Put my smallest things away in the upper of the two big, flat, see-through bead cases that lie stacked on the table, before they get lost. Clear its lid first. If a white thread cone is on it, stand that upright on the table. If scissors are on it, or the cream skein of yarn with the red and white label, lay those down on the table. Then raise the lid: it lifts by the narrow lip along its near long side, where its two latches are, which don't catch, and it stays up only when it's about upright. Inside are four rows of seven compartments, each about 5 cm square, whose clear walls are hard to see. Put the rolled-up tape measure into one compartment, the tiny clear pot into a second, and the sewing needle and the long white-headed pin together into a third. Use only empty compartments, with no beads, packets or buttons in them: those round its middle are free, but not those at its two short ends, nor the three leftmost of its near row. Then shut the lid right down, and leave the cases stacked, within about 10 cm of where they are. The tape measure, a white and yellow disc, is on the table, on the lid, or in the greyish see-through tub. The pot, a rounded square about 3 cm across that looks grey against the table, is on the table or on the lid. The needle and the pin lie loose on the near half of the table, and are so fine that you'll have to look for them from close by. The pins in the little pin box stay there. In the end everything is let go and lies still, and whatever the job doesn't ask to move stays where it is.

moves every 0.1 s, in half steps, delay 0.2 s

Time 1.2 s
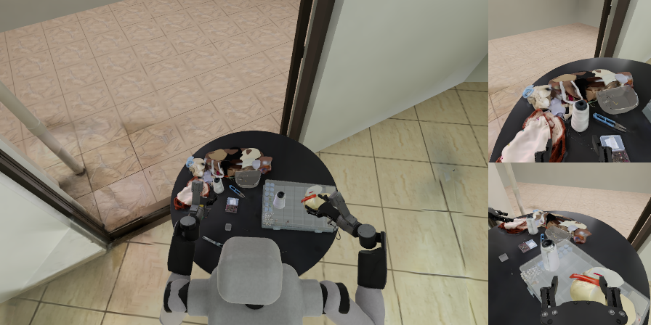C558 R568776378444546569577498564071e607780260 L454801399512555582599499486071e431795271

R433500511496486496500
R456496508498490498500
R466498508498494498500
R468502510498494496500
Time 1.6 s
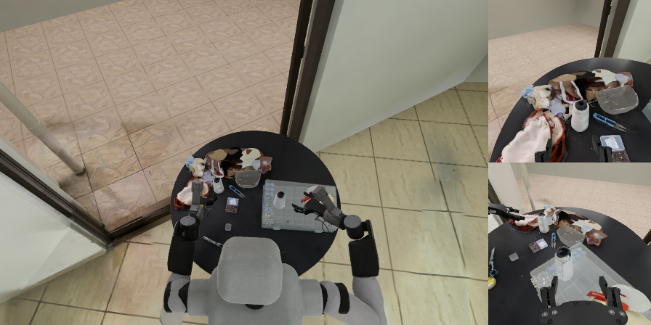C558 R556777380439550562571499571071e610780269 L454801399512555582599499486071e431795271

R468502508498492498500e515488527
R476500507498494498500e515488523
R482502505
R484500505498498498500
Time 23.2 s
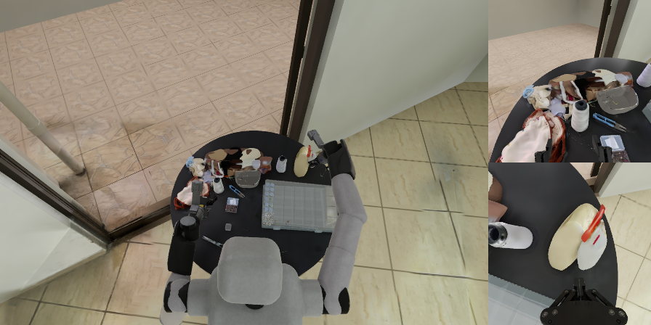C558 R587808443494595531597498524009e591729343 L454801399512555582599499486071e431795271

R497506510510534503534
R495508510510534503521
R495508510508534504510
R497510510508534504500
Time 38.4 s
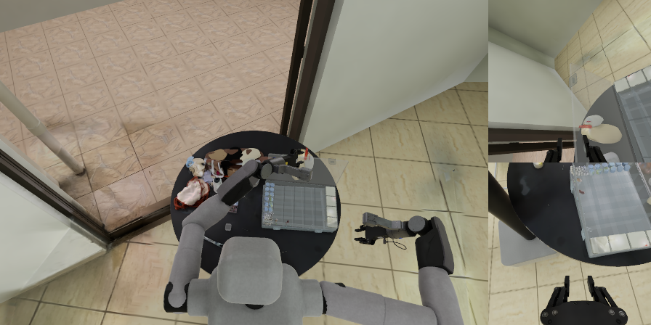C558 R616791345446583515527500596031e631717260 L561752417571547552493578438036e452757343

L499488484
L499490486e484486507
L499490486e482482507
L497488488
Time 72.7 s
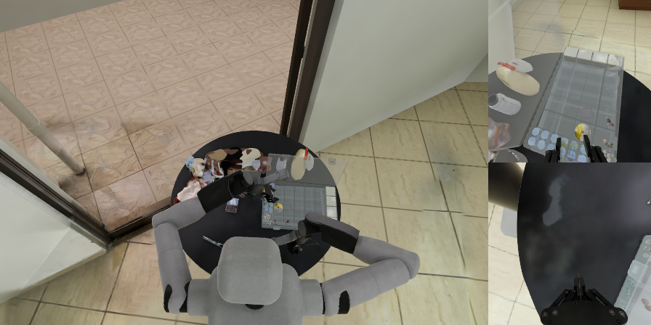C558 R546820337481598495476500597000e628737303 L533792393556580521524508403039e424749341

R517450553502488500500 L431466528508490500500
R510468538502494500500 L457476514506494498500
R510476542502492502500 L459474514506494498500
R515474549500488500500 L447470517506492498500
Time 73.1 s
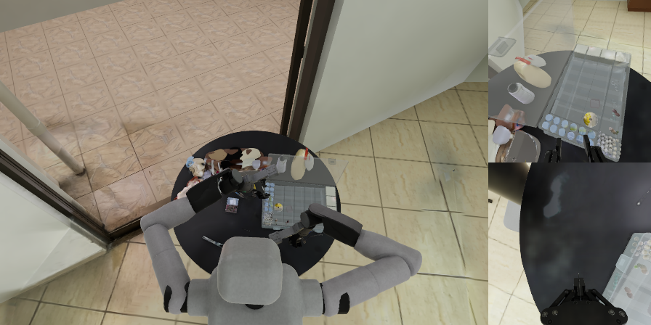C558 R549812344482598494468500595000e627734305 L523787396556578527530511405039e416745337

R519468563502488500500 L435464523506490498500e451470475
R510480544502492500500e493476518 L461474514504494498500e465468484
R512486545502492500500e491474522 L457476516506494500500
R519484555502488500500 L447472515508492498500
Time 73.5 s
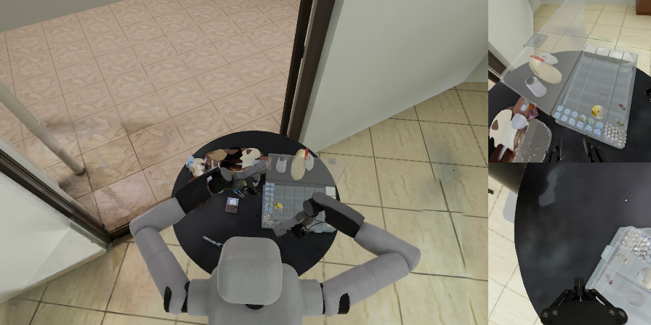C558 R552807353482598492460500592000e626732309 L513781400556577532535513407039e408742333

R521482567502488500500 L433464521508490498500
R512490541500494500500 L459476512504494498500
R512492545500494500500 L459474514506494498500
R517492555500486500500e480472533 L449468517506492498500e469474474
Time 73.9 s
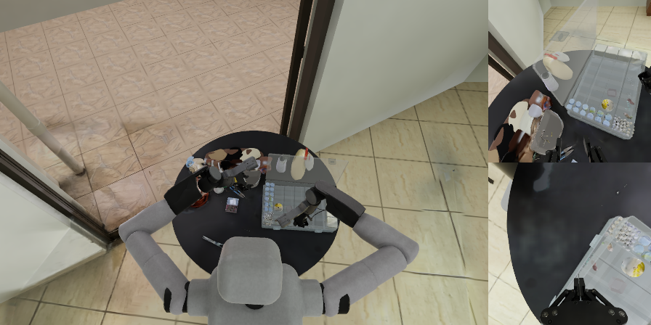C558 R556805364483598491452500588000e623728314 L502776403555574539540517410039e401738328

R521492567500486500500e476466539 L435464523508490498500e464472468
R516492547502494500500 L457476516506494500500
R514500541502492500500 L457478512504494500500
R516506547500484500500 L447470517506492498500
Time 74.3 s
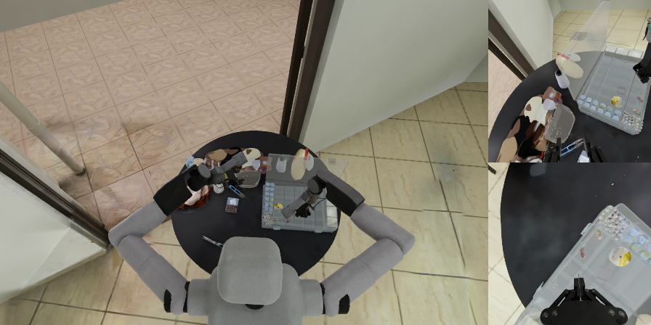C558 R559803373484598490446500584000e620725319 L493772407554572544545520413039e397735324

R519508555500484498500e466478540 L435462523508488498500
R512504537500490498500 L459474512506494500500
R505516518 L459474512506494498500
R500532506 L447470517506492498500
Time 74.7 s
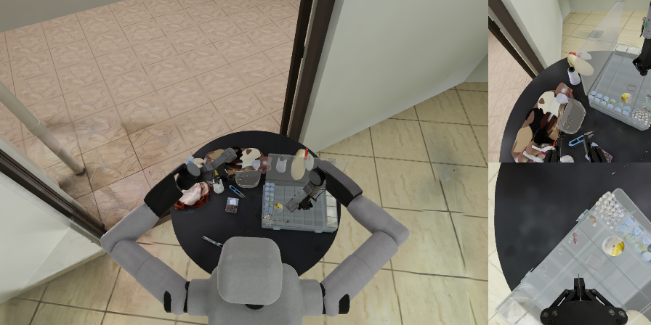C558 R562805382485598488437500578000e616724324 L483767410552570550550522416039e393733319

R502540500e489486511 L439466519506490498500
R502530498e489476511 L457474514506492498500
R506512502 L465478512504494498500
R502506504 L467478512504496498500
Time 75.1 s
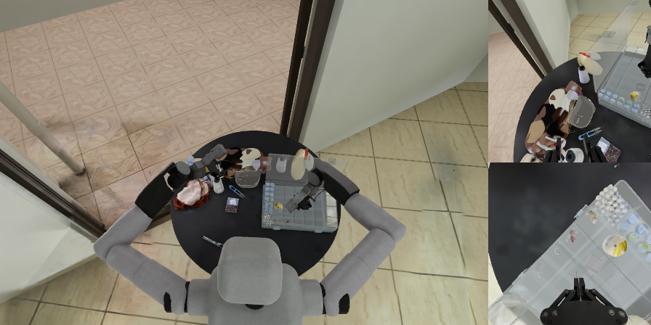C558 R562811382485598487437500577000e614723326 L473762413550567555555525420039e390732314

R500506502 L467478514504494500500
R500508502e490476507 L472482509504496500500
R502508500e488472507 L478484507504496500500
R506500504 L480488507
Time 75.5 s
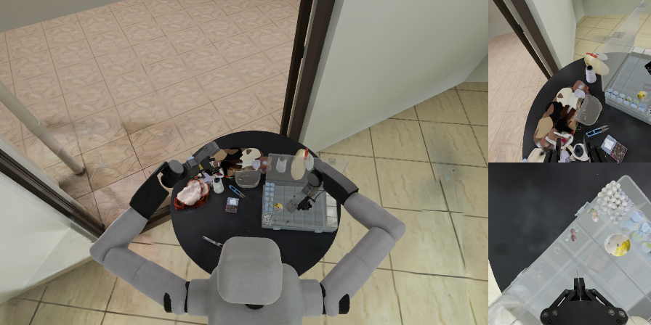C558 R562813382484598487437500577000e613721327 L468759415549566557557526422039e388731312

R502500504 L484488505
L486490505
R502502502e490478505 L488490505502498498500
Re488476507 L488492503
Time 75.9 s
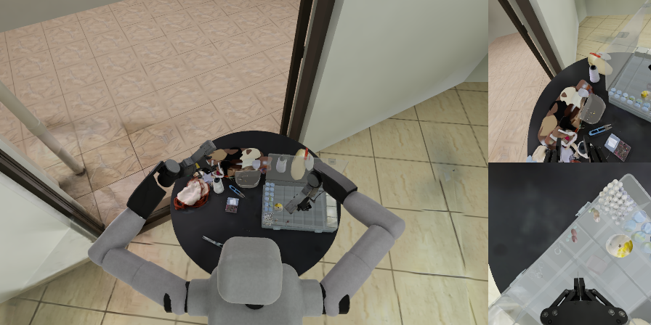C558 R562813382485598487437500577000e611717328 L464757416548565559558527423039e388730311

R506500506 L488492503502498500500
R502500506 L490494503
L494494502
L496494500
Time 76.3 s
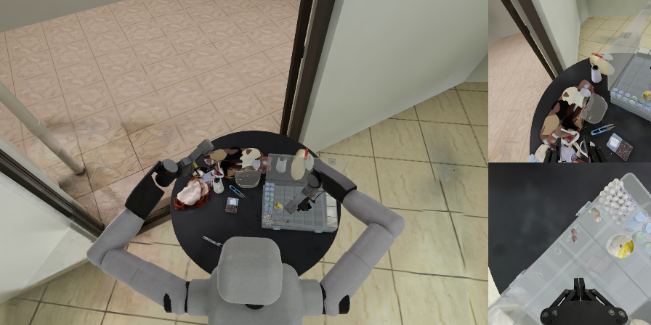C558 R563814382485598488437500577000e611716329 L463757416548565560559527424039e387730310

L498494500
L498494500
L498494500
hold
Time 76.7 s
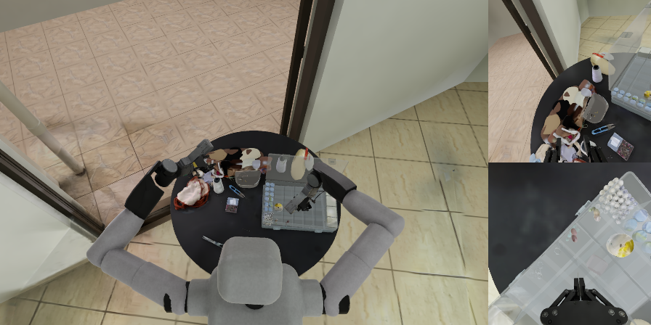C558 R563814382485598488437500577000e610716329 L463756417548564560559527424039e387730310

hold
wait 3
R500500500500500500514
R500500500500500500510
R500500500500500500507
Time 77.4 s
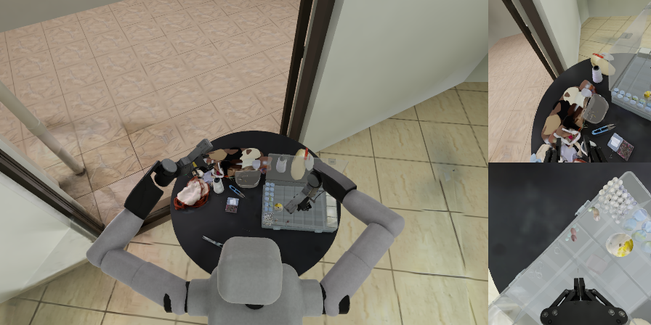C558 R563814382485598488437500578006e610715329 L462756417548564560559527424039e387730310

hold
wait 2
R500470500
R500442498
R484436499502510502500
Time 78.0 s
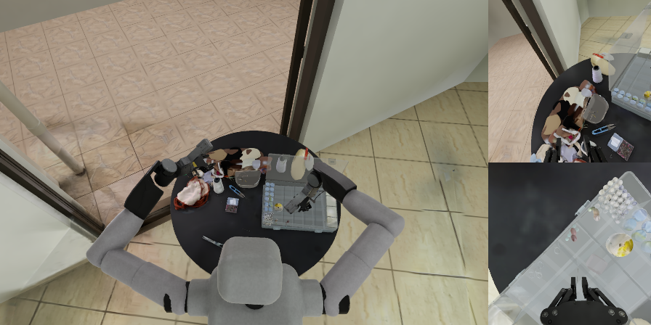C558 R563810382486598487437501577010e611714328 L462756417548564560559527424039e387730310

R470446494502520502500
R451464484500526500500
R437478479500530500500e492474498
R457490484500516500500e490476501
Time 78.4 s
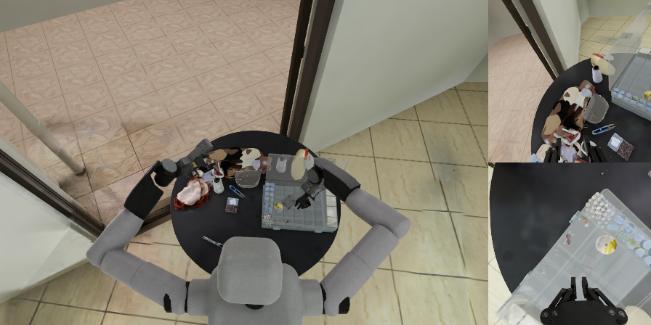C558 R557802381484598490449500586010e611710326 L462756417548564560559527424039e387730310

R461494484500514498500
R445496481500526500500
R445496477500518500500
R445498479500516500506
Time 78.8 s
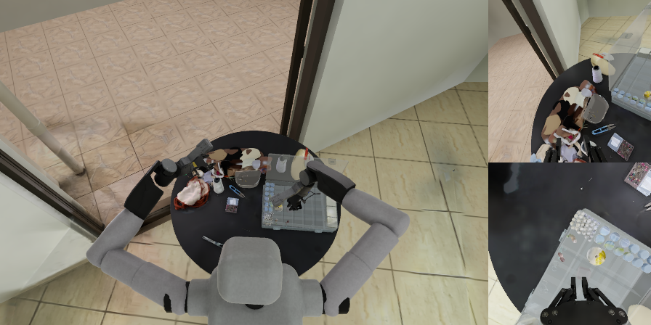C558 R547800378482598493465500594010e610707327 L462756417548564560559527424039e387730310

R435502477500522500506
R437504473500520500500
R436510471500518500500
R433514473498520500500
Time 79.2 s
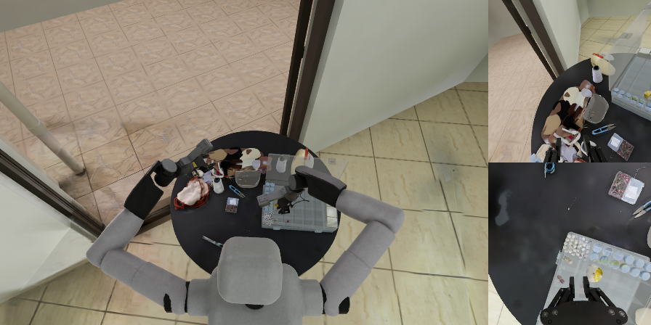C558 R535800374481598497480500598015e606707330 L462756417548564560559527424039e387730310

R434516471498518500500
R437520473498520500500e481544527
R434526471498522502500e477554529
R436528469498520502500
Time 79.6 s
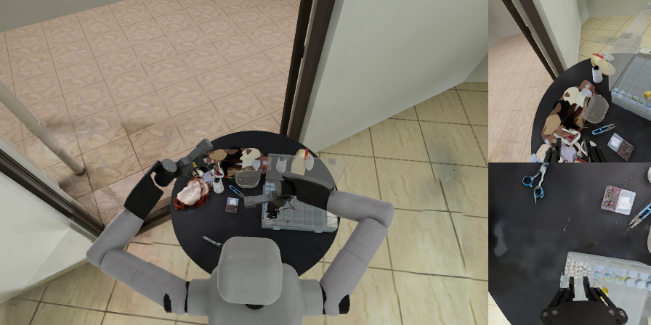C558 R521803371481598501500499600015e601713335 L462756417548564560559527424039e387730310

R442532469498520500500
R443536473498520502500
R449536473496516502500e471550520
R469524478496510502500e477514513
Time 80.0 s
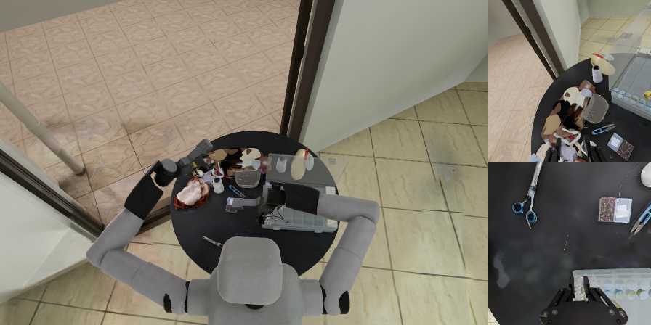C558 R511808367481598505514498599015e597722339 L462756417548564560559527424039e387730310

R482520491500508500500
R484522495500510498500
R481524487498510500500
R483520489498508500500e482494509
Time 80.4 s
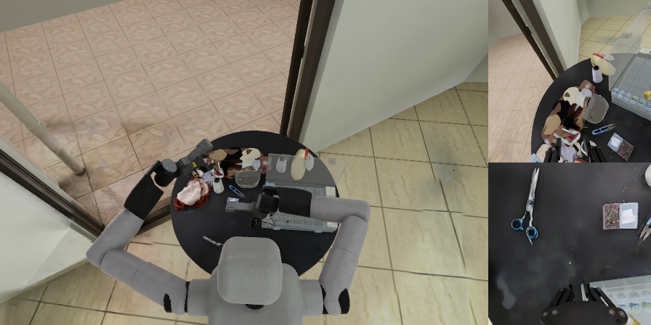C558 R505813365481598506524499597015e593727342 L462756417548564560559527424039e387730310

R488516491498506500500e482476509
R496508504
R496508500500504500500
R494508496e486476507
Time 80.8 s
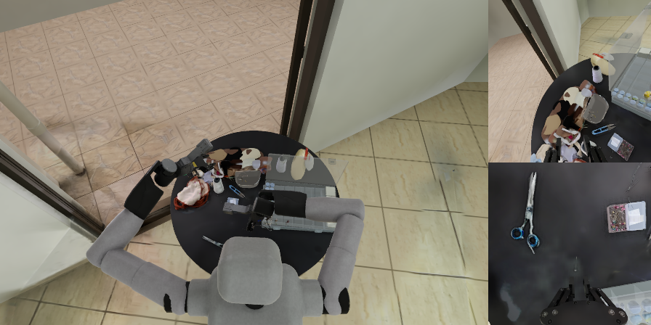C558 R503816364481598506528500596015e590727343 L462756417548564560559527424039e387730310

R492510494500504500500e480468507
R496506502502504498500
R496506500
R498504500e490482503
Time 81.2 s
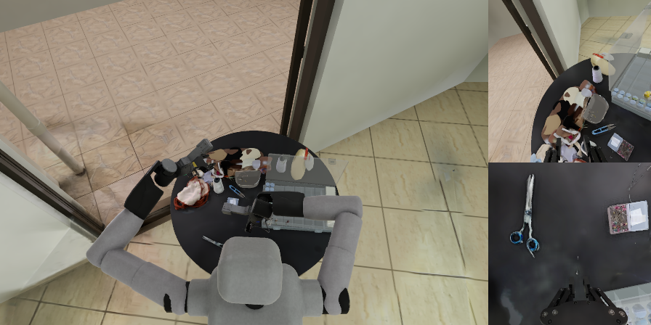C558 R501818363481598506530500595015e588724344 L462756417548564560559527424039e387730310

R500504498e492482502
R504498502
hold
hold
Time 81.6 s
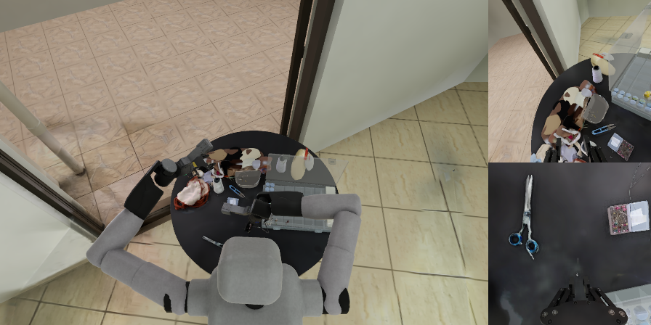C558 R501818363481598506531500595015e586722345 L462756417548564560559527424039e387730310

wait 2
R494520500
R488542503
R486554501
R486554501e467514512
R492540500e474504507
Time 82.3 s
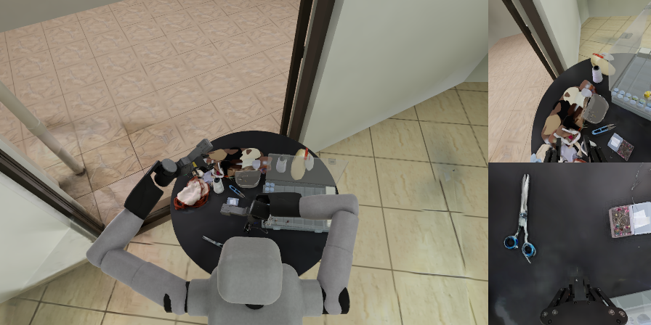C558 R499824364481598506531500595015e584724346 L462756417548564560559527424039e387730310

R502524500
R500512502
R500510500
R500508500
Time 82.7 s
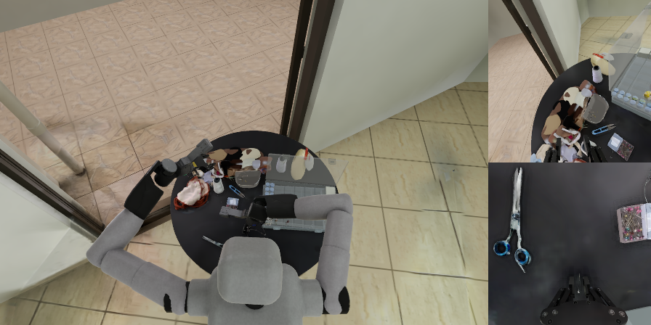C558 R498830364481598506531500595015e580726347 L462756417548564560559527424039e387730310

R500508500e490490503
R500508500e490490503
R502506502
R502506502500502498495
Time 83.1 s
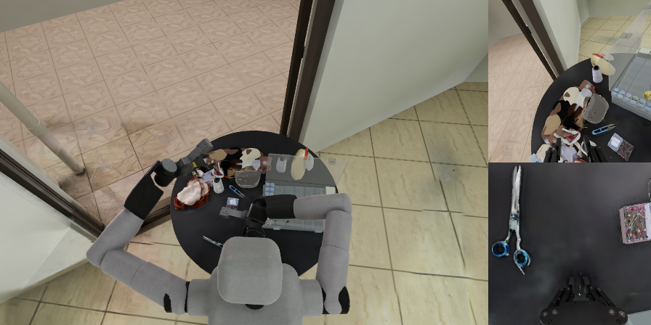C558 R498831364481598506531500595015e580726347 L462756417548564560559527424039e387730310

R504508502500502498495
R504508500500500500494
R502508498
R504510496500500498491
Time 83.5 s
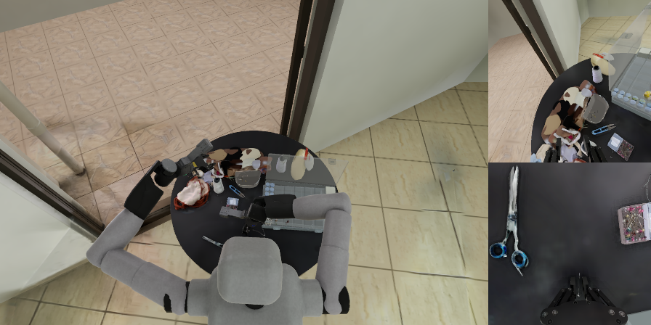C558 R498831365481598507531500595007e579726347 L462756417548564560559527424039e387730310

R504510496498500498494
R502506496
R502506496
R502506496
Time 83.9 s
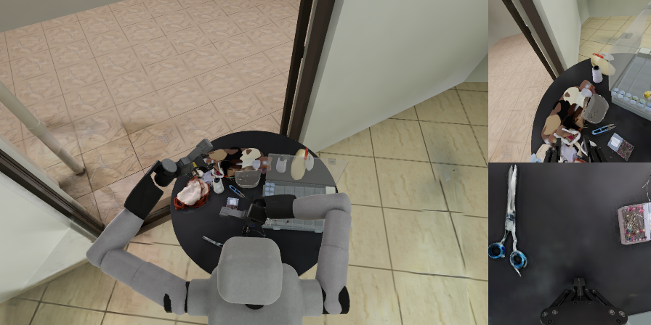C558 R498832365481598506531500595000e579726347 L462756417548564560559527424039e387730310

R502506496
R508480494
R512456491
R510436501
R508432504
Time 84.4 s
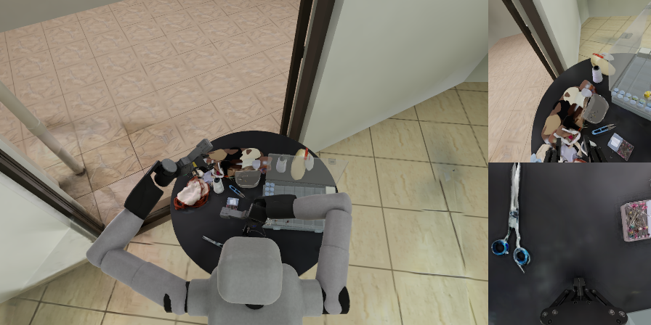C558 R499828363482598505531501595000e580724347 L462756417548564560559527424039e387730310

R504458504
R500484504e500480498
Re498488500
hold
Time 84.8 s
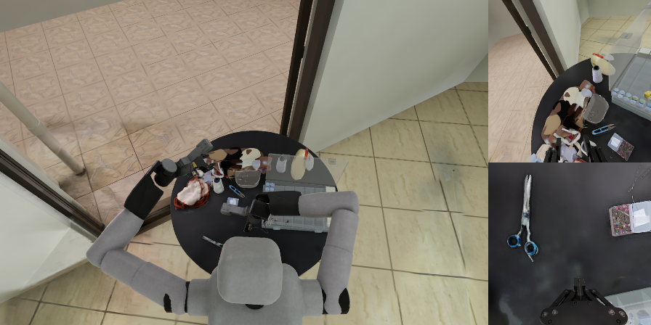C558 R500820363481598506531501595000e583718345 L462756417548564560559527424039e387730310

hold
hold
R528464509502516502500
R557428519504532504500
R580420536506536506500
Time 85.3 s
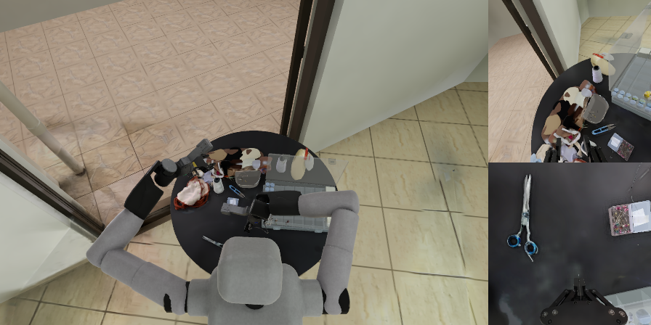C558 R502818363482598506535501593000e587716343 L462756417548564560559527424039e387730310

R590430539506536508500
R586452536506532506500
R574470528504526504500
R567478523502524504500
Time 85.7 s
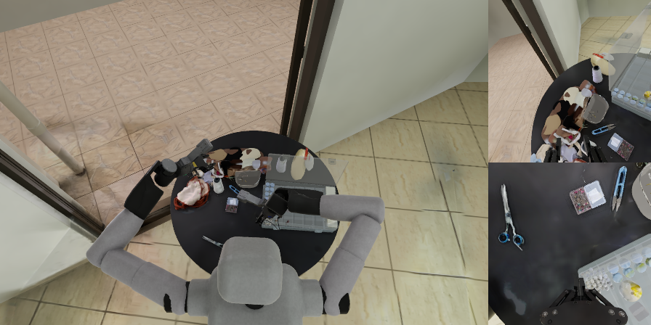C558 R519804370480597515557499582000e601710335 L462756417548564560559527424039e387730310

R547484518502516502500
R547488518502512502500
R559490521502514502500
R571490526502518502500
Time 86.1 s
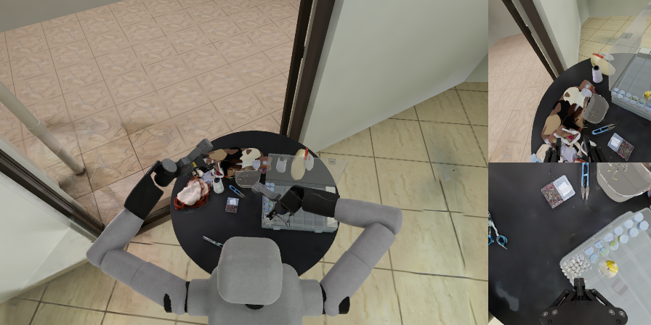C558 R532801374481596519568499574000e611710326 L462756417548564560559527424039e387730310

R549494518500512502500
R549498518500508502500
R563500523502508502500e526500467
R573500526502510502500e528500463
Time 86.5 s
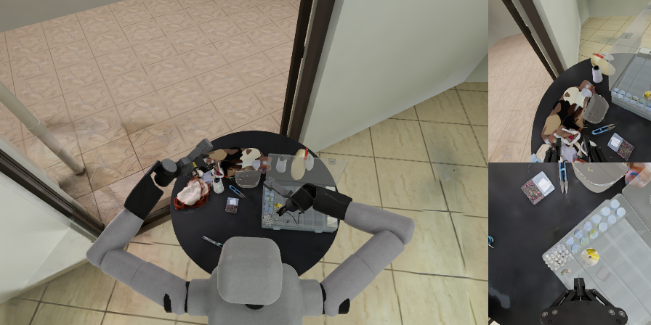C558 R543800377481596520572500569000e617711319 L462756417548564560559527424039e387730310

R551498519502506500500
R549506520500506500500
R561514523500508502500
R567518523500510502500
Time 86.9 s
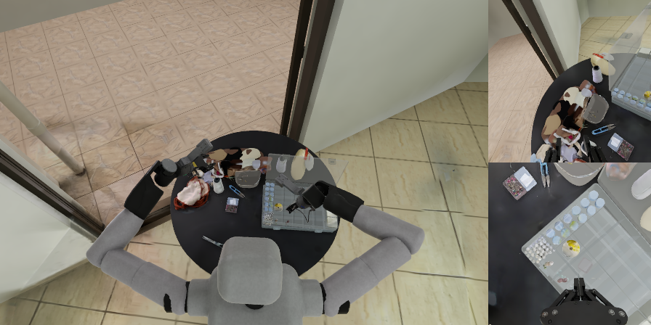C558 R552800381481596522574499567000e621712314 L462756417548564560559527424039e387730310

R549514514500508500500
R524524507
R510534503
R508538500
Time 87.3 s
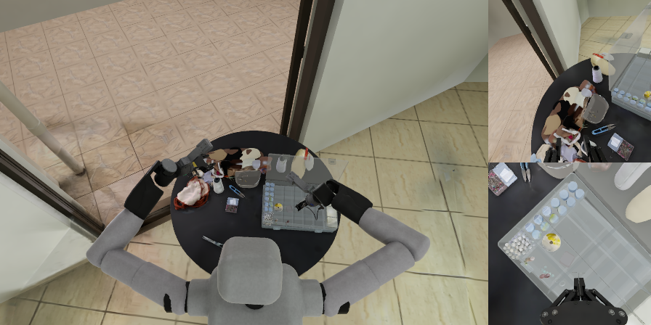C558 R562804384482595524577499563000e623714312 L462756417548564560559527424039e387730310

R506530500
R506524500
R504520500
R504516500
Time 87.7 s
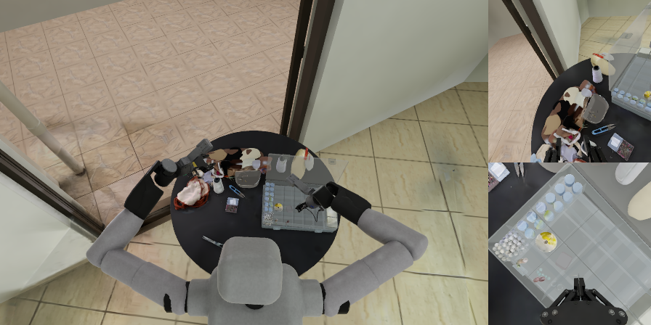C558 R562809384482596523577499563000e623715312 L462756417548564560559527424039e387730310

R502514500
R502514500
R502514500
R504514500
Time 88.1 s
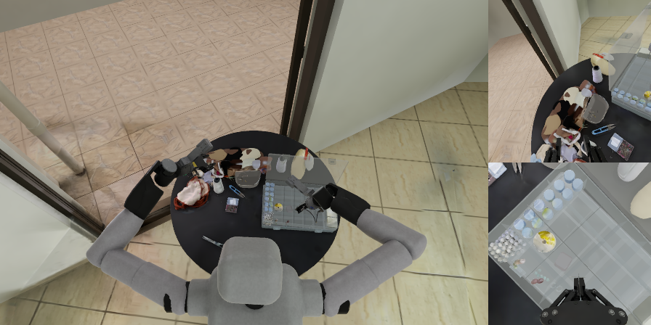C558 R562812384482596523577500563000e623716313 L462756417548564560559527424039e387730310

R504510502
R504506502
hold
hold
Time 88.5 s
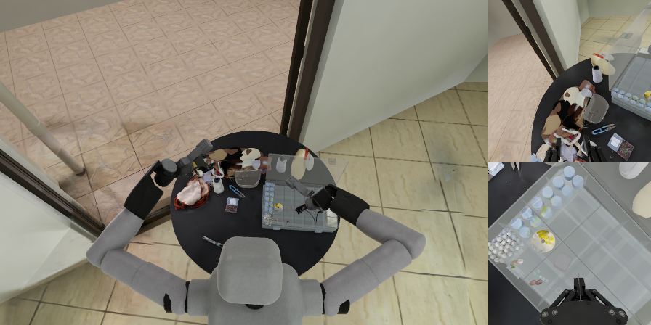C558 R563813384482596523578499563000e623716313 L462756417548564560559527424039e387730310

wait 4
R500500500500500500514
R500500500500500500510
R500500500500500500506
hold
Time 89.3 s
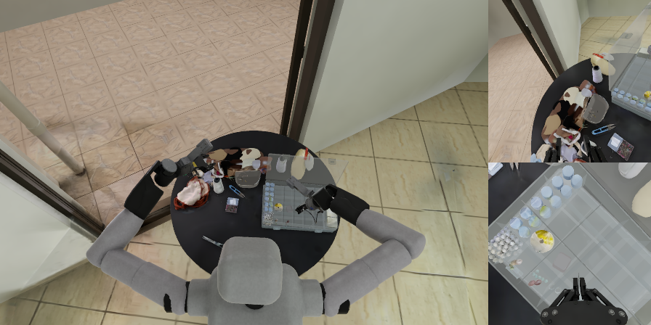C558 R563813384482596523578499563010e623716314 L462756417548564560559527424039e387730310

hold
hold
R500476500
R500452500
R504434498
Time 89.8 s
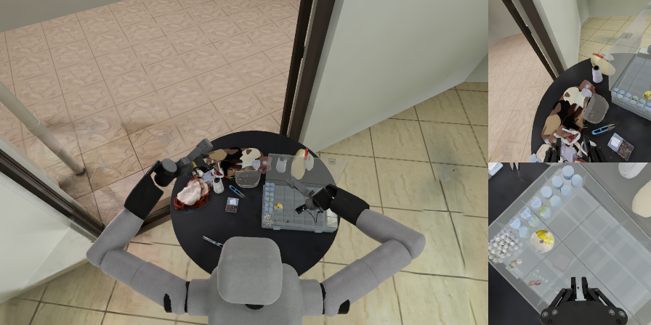C558 R563813384482596522578500563010e623716312 L462756417548564560559527424039e387730310

R512430491
R531434476
R544436466
R529460478
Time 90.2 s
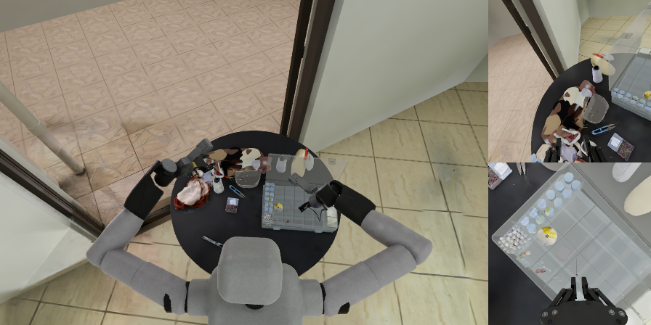C558 R567800381483596522577500564010e626715307 L462756417548564560559527424039e387730310

R506484496
R500496498
hold
hold
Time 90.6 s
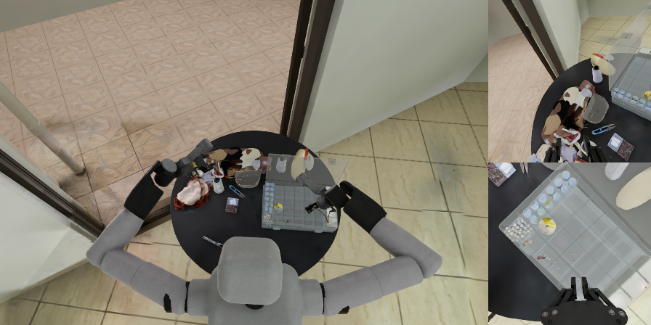C558 R570796378482596523578499563010e630717297 L462756417548564560559527424039e387730310

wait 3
R528498493504500504500 L527500485504504502500
R555498483508500508500 L552498467508508504500
R567498479511502511500 L568500454510514503500
R539498486507502510500 L543502470506510504500
R539496486507502510510 L543502474506508504500
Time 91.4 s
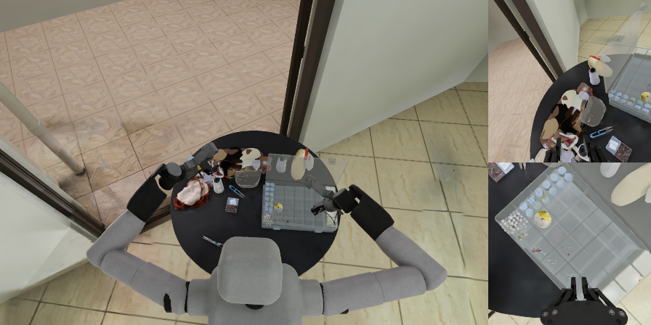C558 R579795375478594527577499564010e632722289 L470755412549562561555532423039e387731310

R555496483510500507510 L557500473510510505500
R567498479511504511507 L574500462510516505500
R541496486506502508500 L549502473504510504500
R545496488506504508507e494516452 L549504477504510504500
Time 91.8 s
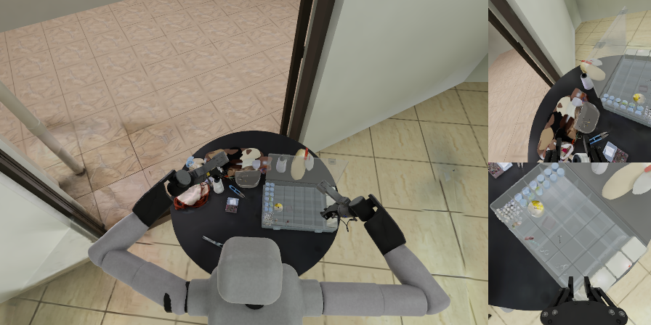C558 R590795371473591533576500565019e633730275 L480755407551559562548539422039e388731311

R557498483510500507507 L563502479510512505500
R575506474508502508500 L577502472510516505500
R549504481504504508500 L551504477506510504500
R551500485506504506500 L549502485506510504500
